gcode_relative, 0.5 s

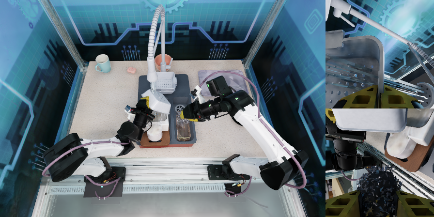R 178 -78 274, -2 80 -60, 19 -59 -78, 31. L 281 82 265, 94 -28 20, -3 52 85, 3. Camera -166 13 940, 50 0 -86, -1 -100 -1

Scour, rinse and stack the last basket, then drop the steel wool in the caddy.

T1 G91 G1 X-0.8 Y-0.9 Z0.3 A0.2 B-0.1 C-0.1 S0.3
T2 G91 G1 X6.6 Y8.6 Z0.0 A0.1 B-0.6 C0.3 S0.0
